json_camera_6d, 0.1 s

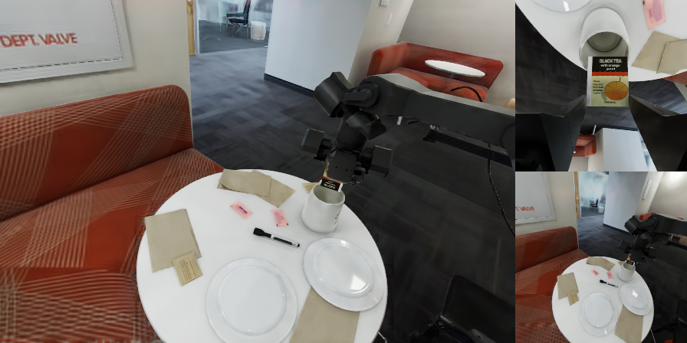R 197 -13 610, 9 43 90, -93 -30 24, 49. Camera 522, 11 -79 -60
{"arm": {"position": [0.197, -0.013, 0.610], "rotation": [-0.368, 0.851, -0.373, -0.925, -0.297, 0.235], "gripper": 0.049}}

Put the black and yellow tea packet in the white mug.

{"arm": {"position": [0.195, -0.002, 0.620], "rotation": [-0.373, 0.852, -0.369, -0.924, -0.302, 0.236], "gripper": 0.045}}
